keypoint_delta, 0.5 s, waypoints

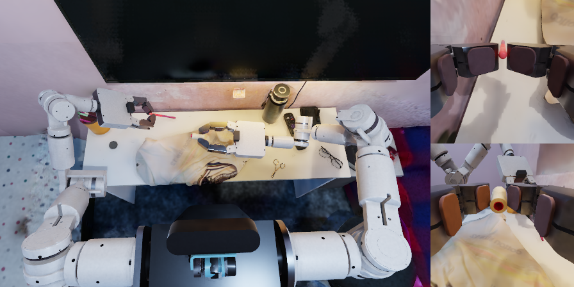R -64 1004 418, -99 -9 5, 5 -1 100, 26. L -278 1081 554, 60 76 27, 28 12 -95, 5. Camera 1181, 0 93 36, 100 0 0

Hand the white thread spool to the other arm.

R498498497500502504499502495 L459572502470519505472519496
